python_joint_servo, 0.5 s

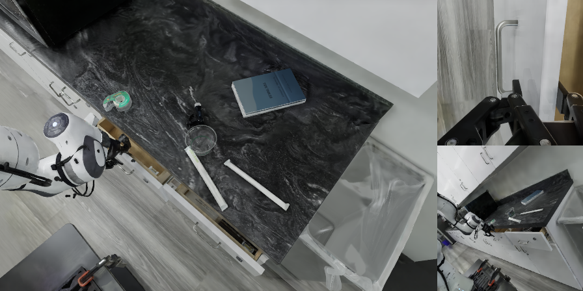R joints 39 27 -6 -133 -28 171 148, 469 312 -66, 25 2 -97, 97 3 25, 40. Camera 397 -214 843, 33 31 -89, 69 -73 0
arm.servo_j([0.674, 0.470, -0.108, -2.315, -0.490, 2.977, 2.576])
arm.gripper.move(0.040)

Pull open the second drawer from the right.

arm.servo_j([0.490, 0.324, 0.176, -2.475, -0.187, 2.787, 2.337])
